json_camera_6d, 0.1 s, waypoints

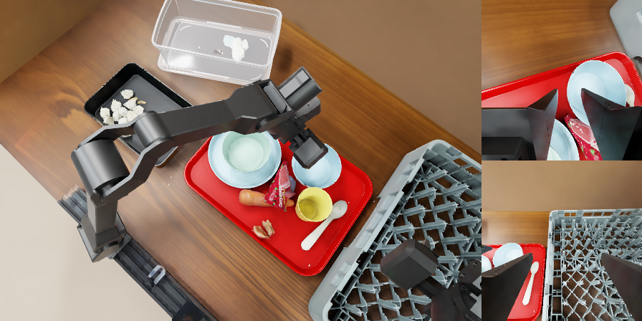R 306 154 446, 47 -37 80, 77 61 -18, 86. L 141 -55 722, 52 17 84, 52 71 -47, 29. Camera 762, 1 -31 -95
{"right": {"position": [0.306, 0.154, 0.446], "rotation": [0.425, -0.703, -0.571, 0.772, 0.610, -0.176], "gripper": 0.086}, "left": {"position": [0.141, -0.055, 0.722], "rotation": [0.679, -0.678, -0.282, 0.518, 0.715, -0.470], "gripper": 0.029}}

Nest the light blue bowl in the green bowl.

{"right": {"position": [0.306, 0.154, 0.446], "rotation": [0.426, -0.703, -0.570, 0.773, 0.610, -0.175], "gripper": 0.086}, "left": {"position": [0.150, -0.041, 0.752], "rotation": [0.677, -0.676, -0.290, 0.514, 0.717, -0.472], "gripper": 0.030}}
